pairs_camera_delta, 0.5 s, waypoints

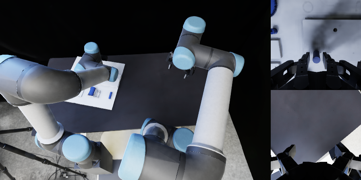R 216 -93 852, 0 50 87, 77 56 -32, 85. L -235 -78 1142, 0 52 85, 98 17 -10, 30. Camera 1007, 0 -50 -87

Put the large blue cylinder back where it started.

R: position x=+0 y=+0 z=+0 grip=+1 | L: position x=-9 y=-4 z=-36 rotation rx=+0.1 ry=+0.0 rz=+0.0 grip=+2
